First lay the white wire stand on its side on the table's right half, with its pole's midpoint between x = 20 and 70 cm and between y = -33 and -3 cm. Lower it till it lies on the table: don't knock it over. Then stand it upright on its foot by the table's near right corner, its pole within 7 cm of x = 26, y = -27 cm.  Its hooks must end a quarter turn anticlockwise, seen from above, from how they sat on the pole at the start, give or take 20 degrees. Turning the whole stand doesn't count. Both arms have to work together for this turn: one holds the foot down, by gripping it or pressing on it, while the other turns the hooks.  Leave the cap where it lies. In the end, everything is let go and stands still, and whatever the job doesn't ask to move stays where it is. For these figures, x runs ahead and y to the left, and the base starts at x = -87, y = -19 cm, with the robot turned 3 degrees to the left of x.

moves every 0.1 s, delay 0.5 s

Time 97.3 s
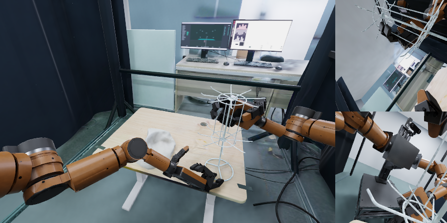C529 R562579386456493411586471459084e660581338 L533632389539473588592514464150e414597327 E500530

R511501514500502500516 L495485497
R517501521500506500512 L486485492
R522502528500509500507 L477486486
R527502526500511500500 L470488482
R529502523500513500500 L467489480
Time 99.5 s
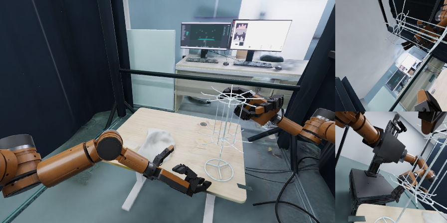C529 R581579404434493425573471438133e667581333 L515621377539474588592514464151e391601334 E500530

done
